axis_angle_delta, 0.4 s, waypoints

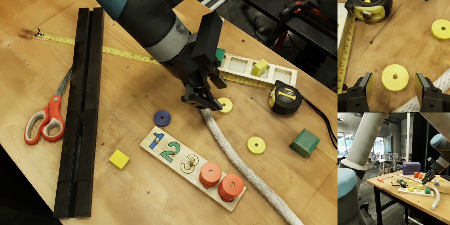R 513 -10 45, -34 51 -79, 83 55 0, 46. Camera 780 149 538, -30 -35 -89, -75 67 -1

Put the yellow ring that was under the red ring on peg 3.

position: -0.8 1.5 -1.9; rotation: 0.69 0.27 0.67 0.2; gripper: 4.6
